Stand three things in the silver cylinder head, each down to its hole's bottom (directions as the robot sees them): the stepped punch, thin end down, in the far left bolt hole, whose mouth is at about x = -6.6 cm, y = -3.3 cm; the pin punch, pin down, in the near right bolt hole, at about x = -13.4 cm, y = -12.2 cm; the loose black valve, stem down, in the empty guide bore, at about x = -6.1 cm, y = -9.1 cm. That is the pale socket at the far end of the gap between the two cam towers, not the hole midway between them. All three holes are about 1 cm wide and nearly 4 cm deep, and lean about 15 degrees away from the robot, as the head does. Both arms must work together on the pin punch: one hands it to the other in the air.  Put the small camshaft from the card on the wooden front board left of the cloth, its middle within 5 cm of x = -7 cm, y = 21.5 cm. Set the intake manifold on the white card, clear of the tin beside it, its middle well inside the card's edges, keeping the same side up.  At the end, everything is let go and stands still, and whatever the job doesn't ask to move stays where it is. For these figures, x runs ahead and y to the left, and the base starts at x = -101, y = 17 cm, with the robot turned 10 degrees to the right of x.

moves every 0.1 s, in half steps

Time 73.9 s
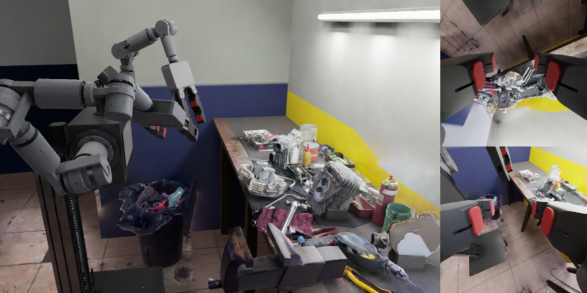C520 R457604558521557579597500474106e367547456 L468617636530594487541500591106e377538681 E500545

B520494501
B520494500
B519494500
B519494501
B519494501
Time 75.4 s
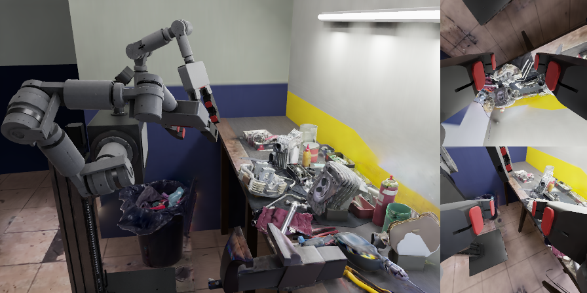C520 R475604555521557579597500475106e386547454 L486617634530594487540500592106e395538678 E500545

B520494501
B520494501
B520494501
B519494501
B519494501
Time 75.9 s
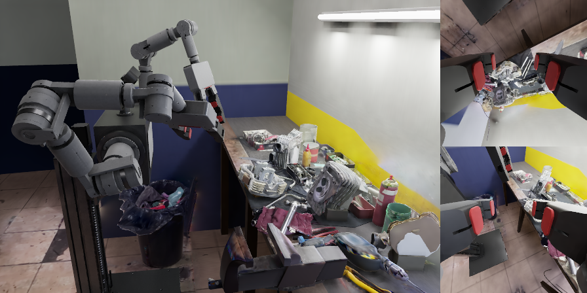C520 R481604555520557579597500475106e392547453 L492617633530594487540500592106e401538677 E500545

B519494500
B519494500
B519494501
B520494501
B520495501
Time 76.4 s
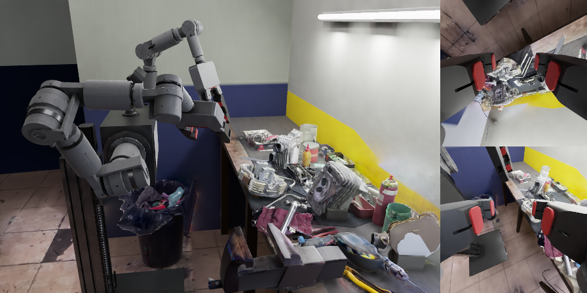C520 R487604554520557579597500475106e398547452 L497617632530594487540500592106e406538677 E500545

B520495501
B519495501
B519494501
B519494501
B519494501
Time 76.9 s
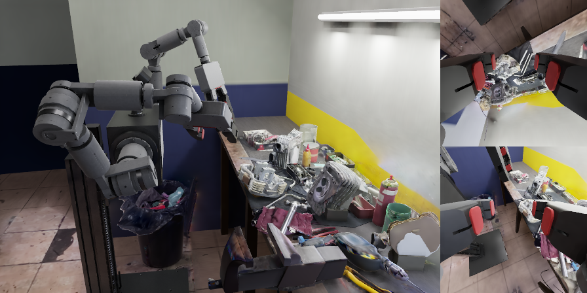C520 R493604553520557579597500475106e405547451 L504617632530594487540500592106e413538676 E500545

B520494501
B520494501
B520494500
B519494500
B519494501
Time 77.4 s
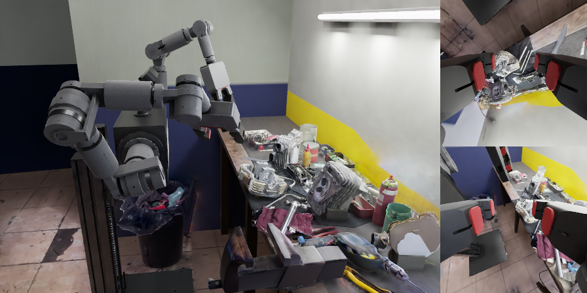C520 R499604553520557579597500475106e411547450 L510617631531594487540500592106e419538675 E500545

B519494501
B519494501
B519494501
B519494501
B520494501
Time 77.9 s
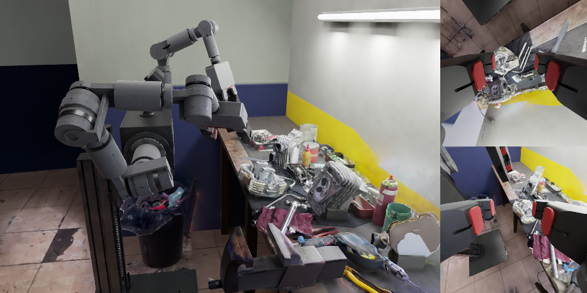C520 R505604552520557579597500475106e417547450 L516617630531594487540500592106e425538674 E500545

B520494501
B520495501
B520495501
B519495501
B519494501
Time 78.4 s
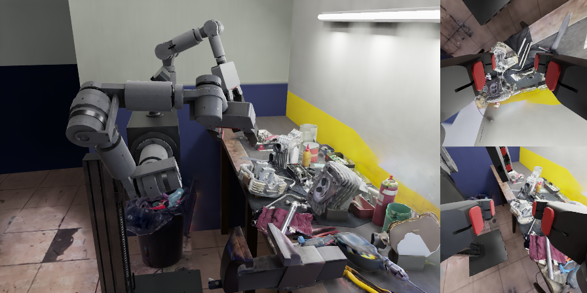C520 R511604551520557580597500476106e423547449 L522617630531594487540500592106e431538674 E500545

B519494501
B519494501
B519494501
B519494501
B519494501
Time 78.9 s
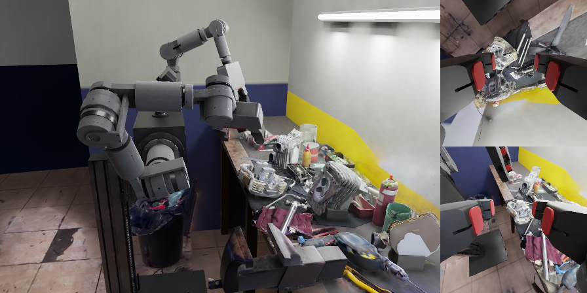C520 R517604551520557580597500476106e429547448 L527617629531594487539500592106e436538673 E500545

B520494501
B520494501
B520494501
B520494501
B519494501
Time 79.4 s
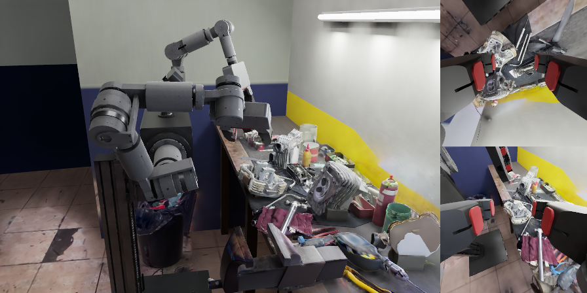C520 R524604550520557580597500476106e436547447 L534617629531594487539500592106e442538672 E500545

B519494501
B519494501
B519494501
B519495501
B519495501
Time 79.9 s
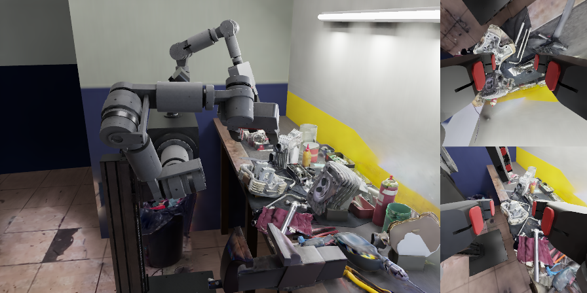C520 R529604549520557580597500476106e441547447 L539617628531594487539500592106e448538671 E500545

B519495500
B520494501
B520494501
B520494501
B520494501
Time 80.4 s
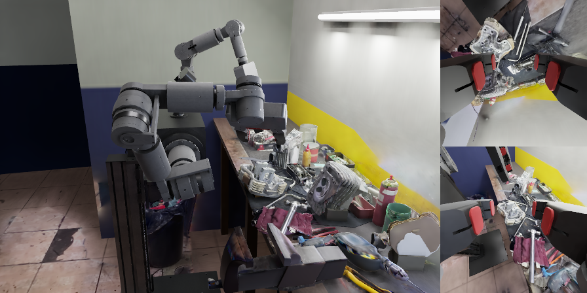C520 R536604549520557580597500476106e448547446 L545617627531594487539500592106e454538671 E500545

B519494501
B519494501
B514495500
B510497500
B505498500
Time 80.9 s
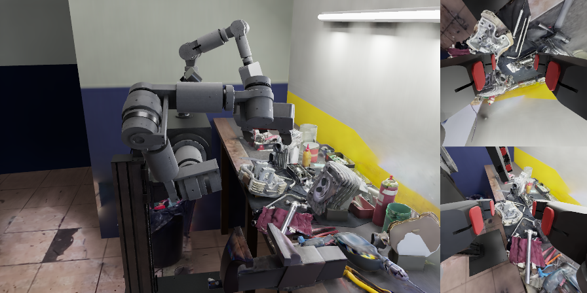C520 R541604548519557580597500476106e453547445 L550617627531594487539500592106e459538670 E500545

hold
hold
hold
L524514489498504498500
L547530481499508496500
L569546470497514495500
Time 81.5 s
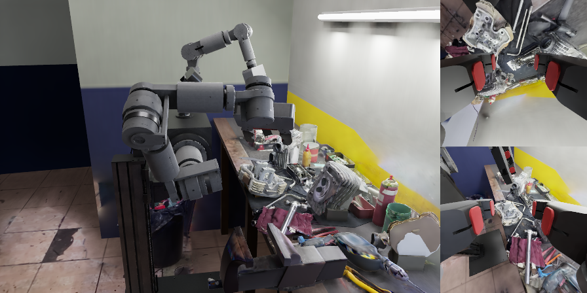C520 R541604548519557580597500476106e453547445 L555619625532594485541500591106e461538670 E500545

L583554462495518495500
L587560458495518495500
L587562458497516493500
L589560461497516493500
L589560461495518495500
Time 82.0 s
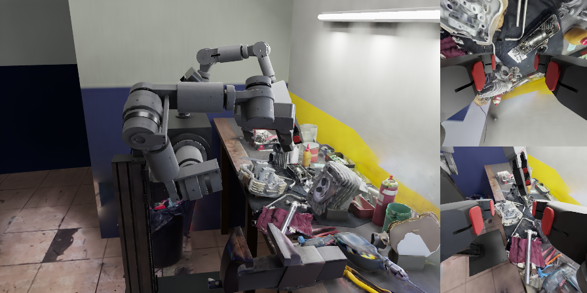C520 R541604548519557580597500476106e453547445 L581636613534591476557500582106e481545670 E500545

L585562460495518495500
L583562460497516495500
L570564462497512495500
L558566464496510497500
L545564470498506498500
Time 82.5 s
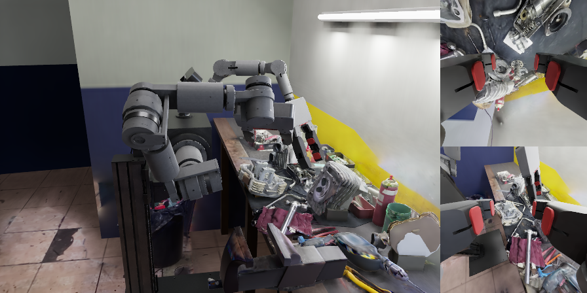C520 R541604548519557580597500476106e453547445 L600653603534588468567501574106e499557669 E500545

L534564473
L528556478
L521550481
L514538486
L500500500500500500500 B500500500
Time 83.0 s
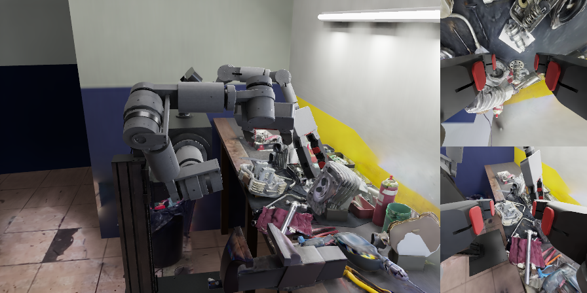C520 R541604548519557580597500477106e454547445 L605660600535588468568499573106e503562666 E500545

L500500500500500500500 B500500500
L511496496
hold
hold
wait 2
L495506503
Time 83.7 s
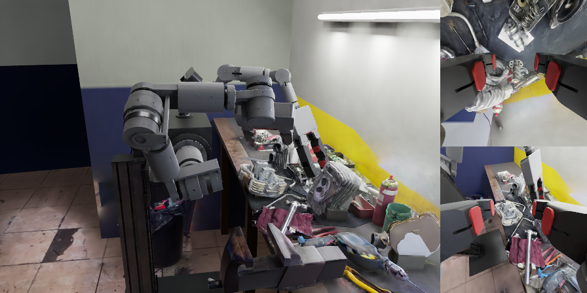C520 R541604548519557580597500477106e454547445 L606660600536588468568499574106e503562666 E500545

L493514507500496500500
L497508504
L497506504
L493512507500496502500
L495508505
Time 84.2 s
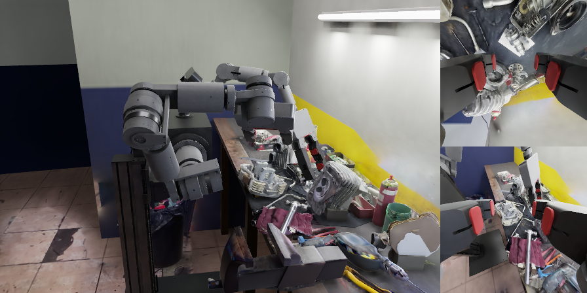C520 R541604548519557580597500477106e454547445 L604663601536588469566500575106e502560667 E500545

L497508504
L495512507500496500500
L495508505
L497508504
L495514507502498500500
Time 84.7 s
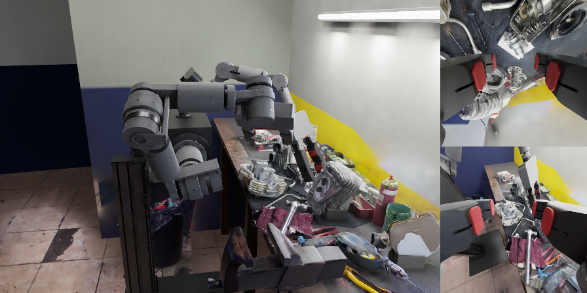C520 R541604548519557580597500477106e454547445 L603666603536588470564500577106e501559668 E500545

L495508505
L495508503500496502500
L495512507e500500512
L495508505e500498512
L500510500
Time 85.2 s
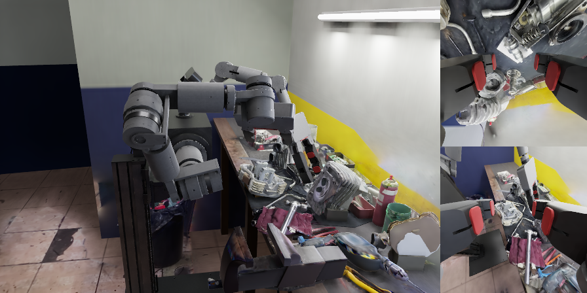C520 R541604548519557580597500477106e454547445 L602668604536589471562500578106e501559669 E500545

L503514496
L505516497
L505516497
L504516499
L504516499
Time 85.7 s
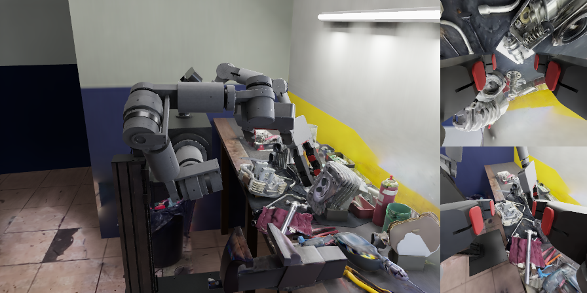C520 R541604548519557580597500477106e454547445 L603672603536588471562500578106e502560669 E500545

L503516496
L503516496
L503514496
L503516496
L502512498
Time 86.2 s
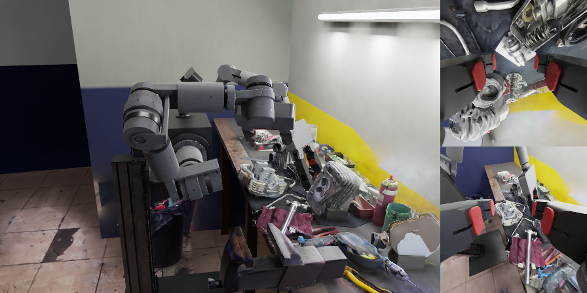C520 R541604548519557580597500477106e454547445 L604676602536588471562501578106e504562668 E500545

L500506500
L500502500
L500504500
hold
L500504500
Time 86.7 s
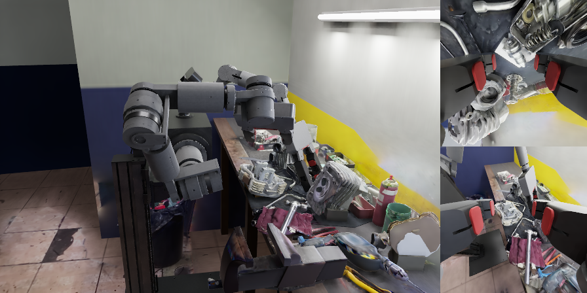C520 R541604548519557580597500477106e454547445 L604677602536588471562501578106e504562668 E500545

hold
L500504500
L500504500e504504511
L500504500e504504511
L500506502
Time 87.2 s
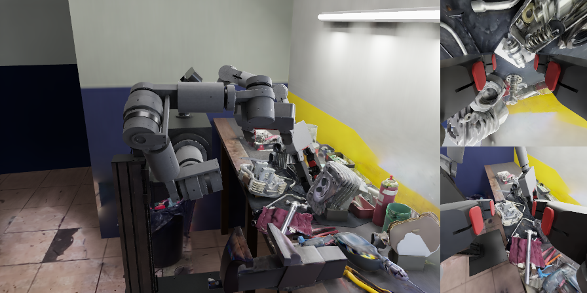C520 R541604548519557580597500477106e454547445 L604678602536588471562501578106e505563669 E500545

L500504500
L500500500
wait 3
L497496493500500500495
L494490489500498500495
L497494491500498500495
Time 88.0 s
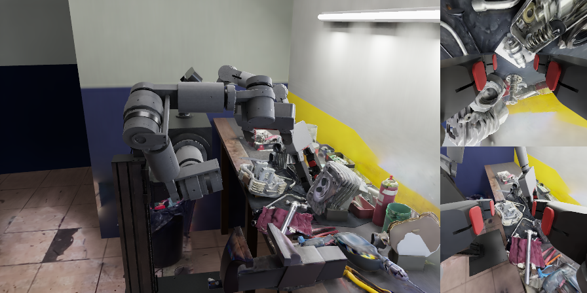C520 R541604548519557580597500477106e454547445 L604678601537588471562500579100e504563668 E500545

L501500490500500500495
L503500492500500500495
L501500492500500500495
L501502490500500500495
L500502488500500500495
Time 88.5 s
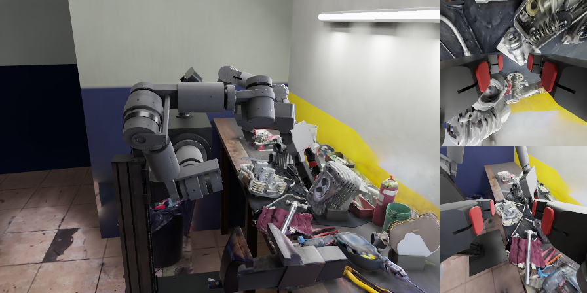C520 R541604548519557580597500477106e454547445 L605677599537588471562500579074e505563666 E500545

L501504492500500502495
L504508499500500502495
L502508500500500500495
L502506502500500500495
L500504502500500500495
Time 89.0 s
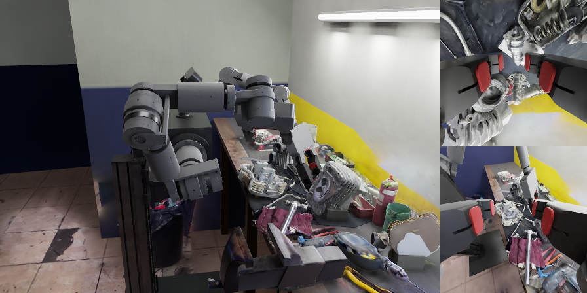C520 R541604548519557580597500477106e454547445 L605678597536588470562501578064e506565666 E500545

L500502500500500500495
L498502500500498500495
L498498498500500500495
L498502500500500500495e505504509
L500500498500500500495e505504509
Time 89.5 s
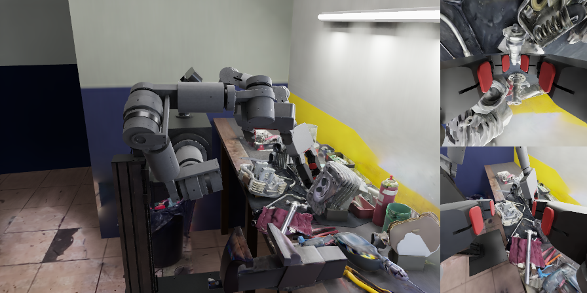C520 R541604548519557580597500477106e454547445 L605679598537588471562500579026e506565666 E500545

L500500500500500502495
L498500502500500500495
L500500500500500500495
L502498500500500500496
hold
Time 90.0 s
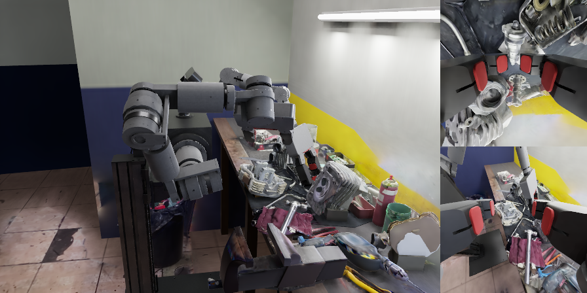C520 R541604548519557580597500476106e453547445 L604680598536589471562500579008e506565666 E500545

hold
L500500500500500500507
hold
L500476500500500500490
L500452500
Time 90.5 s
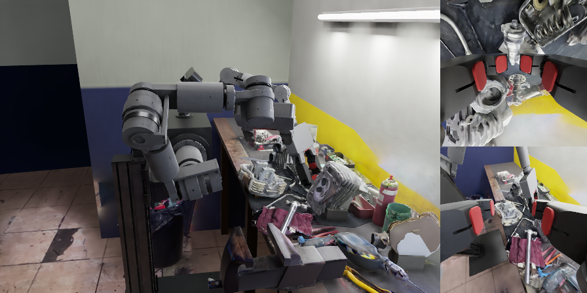C520 R541604548519557580597500476106e453547445 L604679598536589471562501579006e507565666 E500545

L500428500
L498414500
L482410512
L467414521500502500497
L444430538500504500497
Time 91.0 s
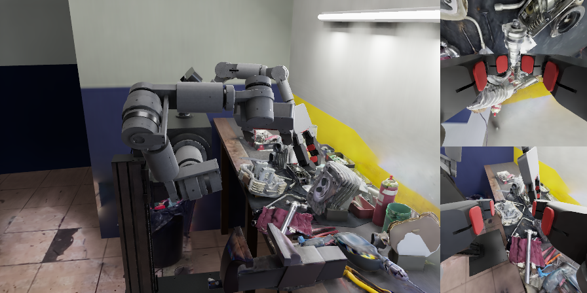C520 R541604548520557580597500476106e453547445 L600657600535589471562500578003e501559667 E500545

L426448552500506500497
L419458559
L417464559500504498497
L419464559498506498497
L418466561498506498497
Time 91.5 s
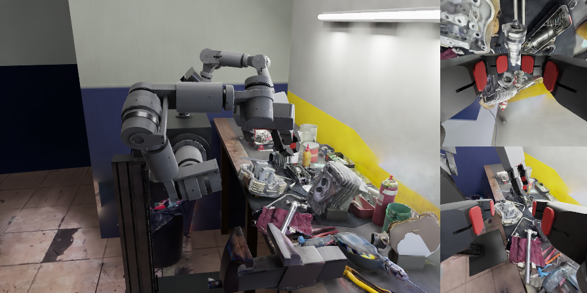C520 R541604548520557580597500476106e453547445 L576646617534589469567501575003e480546689 E500545

L418474567498510498497
L421478571499512496497
L426488576497516495497
L428496581495518495497
L431506585495520495497
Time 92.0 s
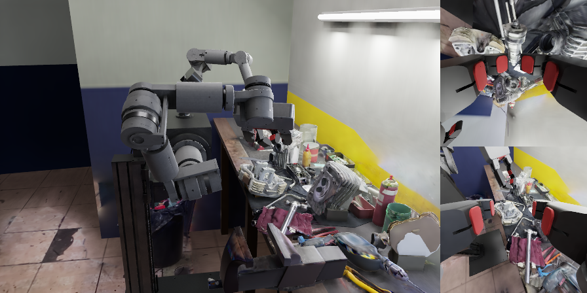C520 R541604548520557580597500476106e453547445 L557643635532587463575500566003e463548714 E500545

L435510586493522495497
L435512586493524495497
L437512586493524495497
L437520584492522497497
L440526582494522497497
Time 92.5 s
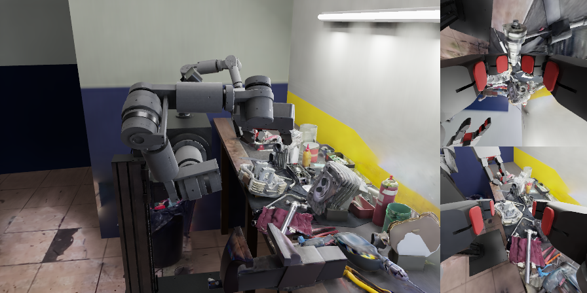C520 R541604548520557580597500476106e453547445 L537648660524583450589501546003e450574743 E500545

L452548564497518495497
L463570547496512497497
L482582526496506497497
L495588509
L500582502
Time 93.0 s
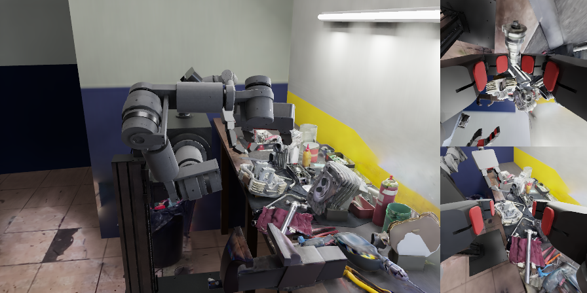C520 R541604548520557580597500476106e453547445 L531666669522581446592501539003e447601754 E500545

L502578500e501560508
L502552500
L500528500
L502512498
L500508500
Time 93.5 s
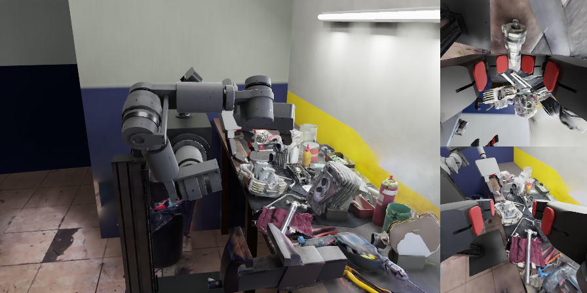C520 R541604548520557580597500476106e453547445 L531678669522581446592501539003e447611755 E500545

hold
hold
hold
hold
L500488500500500500540
L500476500500500500540
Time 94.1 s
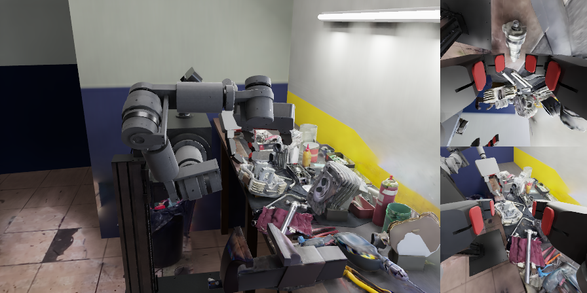C520 R541604548520557580597500476106e453547445 L531677669522581446592501539039e447610754 E500545

L500458498500500500540
L500442498500500500540
L499416494500500500540
L499396490500500500527
L503390480502500500510
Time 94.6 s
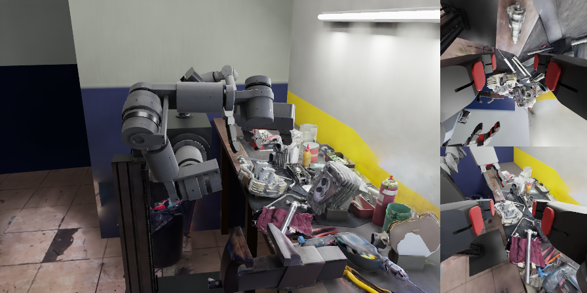C520 R541604548520557580597500476106e453547445 L531659668522581446592501539106e448596752 E500545

L506394473
L522414447504494503500
L535434424507490505500
L545458412509488507500
L550476406509488507500
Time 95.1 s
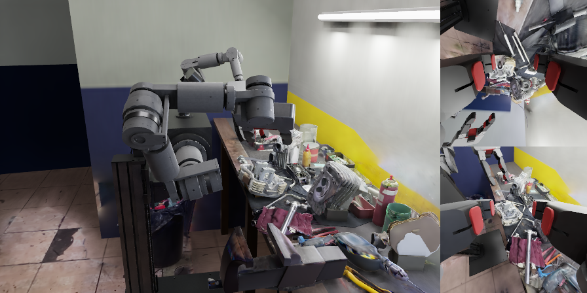C520 R541604548519557580597500476106e453547445 L539637650523585453589502546106e454562732 E500545

L551484404509488505500
L551486404509486505500
L559492406509486507500
L564498410509486507500
L571510418511486508500
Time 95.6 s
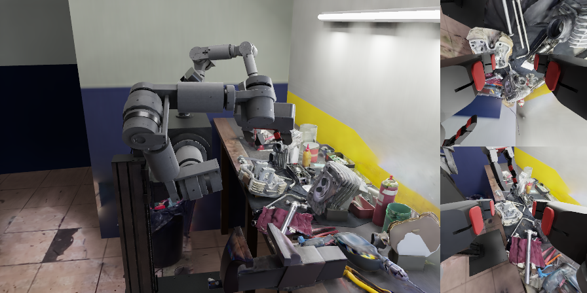C520 R541604548519557580597500476106e453547445 L556634626524590463581502558106e470546702 E500545

L576518422511486508500
L577526429511486508500
L579532433511486508500
L573548434509488507500
L565562433507490507500
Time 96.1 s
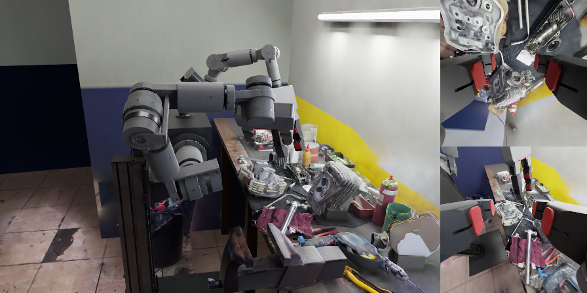C520 R541604548519557580597500476106e453547445 L578642607523594475573500568106e492552670 E500545

L550574439505492505500
L539582443505494505500
L530580458
L517580470
L508564485
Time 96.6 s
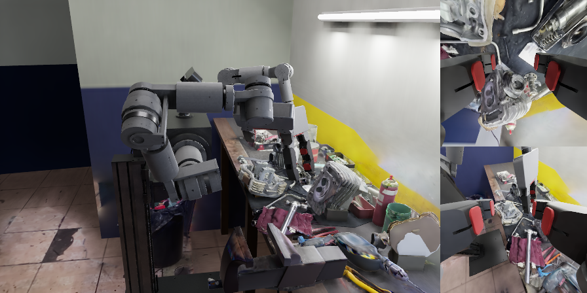C520 R541604548520557580597500476106e453547445 L586663595521595478571500570106e504565656 E500545

L503554496
L502538500
L502524500
L502512500
hold
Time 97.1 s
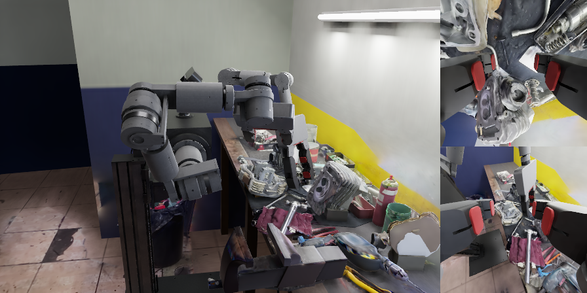C520 R541604548520557580597500476106e453547445 L586671595521595479571500570106e504565656 E500545

hold
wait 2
L496508497500494500495
L494518497500490500495
L493522495500490500495
L491522495500490500495
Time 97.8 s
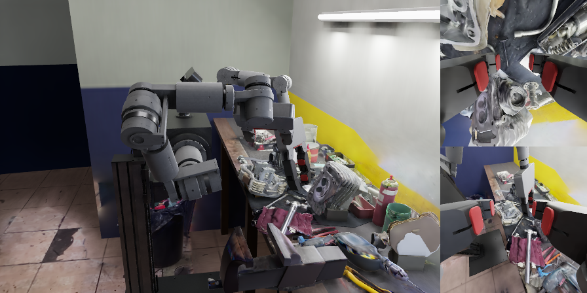C520 R541604548520557580597500476106e453547445 L585674594522595480566501575089e503564656 E500545

L491520495500492500495
L491518493500492500495
L491518491500492500495
L493516491500492500495e501500504
L491512493500494500495e503502507
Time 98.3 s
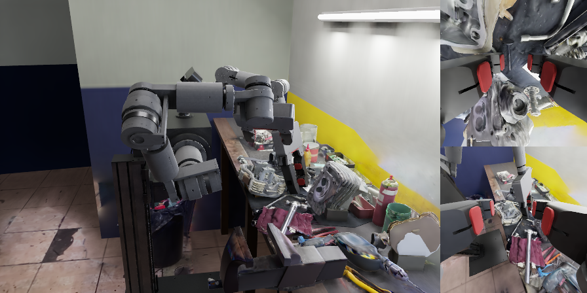C520 R541604548520557580597500476106e453547445 L583678593524595481561500579073e501563655 E500545

L493510493500494500495
L493508491500496500495
L492504489500500500495
L489508490500500500495
L495504493500500500495e507504509
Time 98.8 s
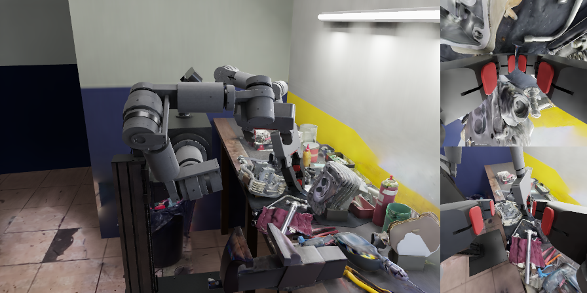C520 R541604548519557580597500476106e453547445 L582680591525595482559500581022e500562655 E500545

L493506495500498502495e512508512
L496504499500500500495
L500504502500500500496
L500502500500500500495
L500502498500500500496
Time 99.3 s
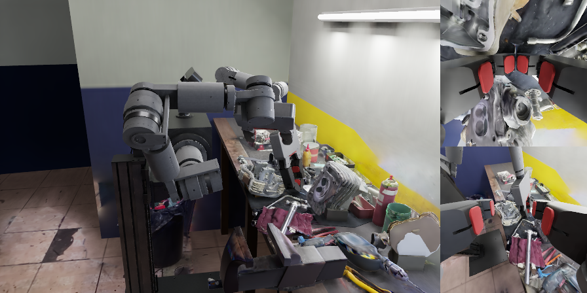C520 R541604548519557580597500477106e454547445 L581681591525595482558500581002e502563656 E500545

L500502498
Le509506507
L500500500500500500507e507506507
hold
hold
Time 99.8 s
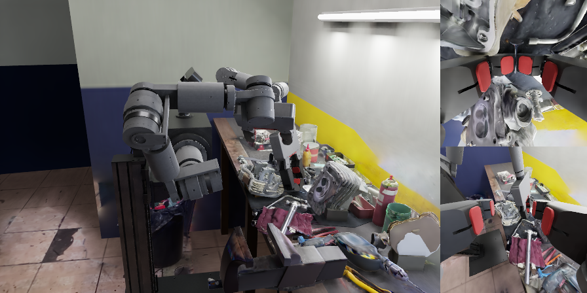C520 R541604548519557580597500477106e454547445 L581681590525595482559500581002e503564656 E500545

hold
hold
L510498498
L519496493
L526498490500504500500
L532498489
